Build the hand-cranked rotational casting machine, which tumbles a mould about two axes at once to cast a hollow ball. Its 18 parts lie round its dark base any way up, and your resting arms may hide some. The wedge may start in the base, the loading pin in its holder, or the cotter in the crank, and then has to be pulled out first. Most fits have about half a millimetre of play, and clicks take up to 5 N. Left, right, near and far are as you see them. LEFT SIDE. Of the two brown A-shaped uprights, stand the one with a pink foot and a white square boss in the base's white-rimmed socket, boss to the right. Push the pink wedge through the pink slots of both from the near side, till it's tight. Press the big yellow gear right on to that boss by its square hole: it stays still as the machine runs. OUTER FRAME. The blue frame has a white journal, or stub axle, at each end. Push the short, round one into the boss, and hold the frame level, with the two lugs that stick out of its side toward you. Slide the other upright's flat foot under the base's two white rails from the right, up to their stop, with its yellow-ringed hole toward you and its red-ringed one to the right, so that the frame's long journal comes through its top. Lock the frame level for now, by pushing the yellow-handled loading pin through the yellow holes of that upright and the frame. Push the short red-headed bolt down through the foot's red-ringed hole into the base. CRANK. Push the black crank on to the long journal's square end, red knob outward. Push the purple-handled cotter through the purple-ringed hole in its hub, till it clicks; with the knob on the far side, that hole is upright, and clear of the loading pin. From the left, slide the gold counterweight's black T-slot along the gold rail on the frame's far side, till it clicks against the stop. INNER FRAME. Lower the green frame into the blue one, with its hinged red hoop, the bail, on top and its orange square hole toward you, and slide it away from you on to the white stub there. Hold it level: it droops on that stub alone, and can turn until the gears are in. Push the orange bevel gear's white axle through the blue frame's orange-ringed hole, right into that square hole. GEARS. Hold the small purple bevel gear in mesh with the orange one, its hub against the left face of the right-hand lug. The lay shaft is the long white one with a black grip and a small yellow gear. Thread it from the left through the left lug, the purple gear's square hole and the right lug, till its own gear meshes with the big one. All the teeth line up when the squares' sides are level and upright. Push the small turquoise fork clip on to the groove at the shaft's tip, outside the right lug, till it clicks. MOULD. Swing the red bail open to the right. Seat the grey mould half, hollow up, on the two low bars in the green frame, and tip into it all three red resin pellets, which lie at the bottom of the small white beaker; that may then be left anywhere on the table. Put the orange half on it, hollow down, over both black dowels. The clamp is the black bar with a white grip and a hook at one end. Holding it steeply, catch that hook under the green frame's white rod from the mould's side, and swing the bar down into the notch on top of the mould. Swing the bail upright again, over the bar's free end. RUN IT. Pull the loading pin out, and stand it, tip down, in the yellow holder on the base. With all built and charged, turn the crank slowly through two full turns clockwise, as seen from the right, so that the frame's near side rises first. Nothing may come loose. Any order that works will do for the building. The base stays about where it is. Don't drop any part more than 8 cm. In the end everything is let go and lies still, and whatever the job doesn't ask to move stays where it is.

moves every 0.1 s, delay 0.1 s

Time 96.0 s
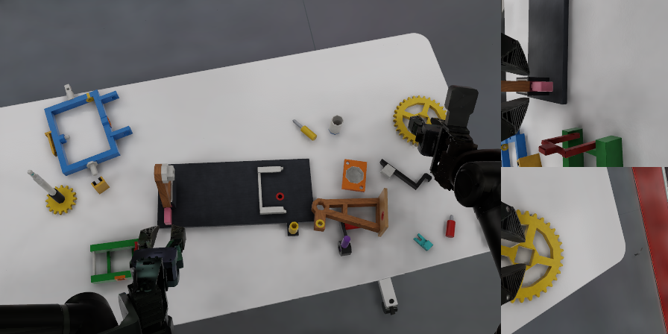C568 R603762385511571570599500484026e603689261 L457756322497570572400500496027e390664255

R500502504
hold
hold
hold
